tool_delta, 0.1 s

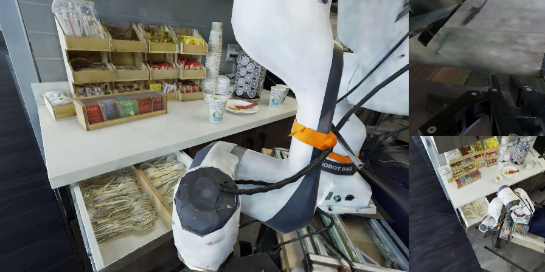R 42 479 257, 8 96 28, -76 24 -60, 19. Camera 361, 4 46 89, 100 -9 0

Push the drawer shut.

R493499501500500500499
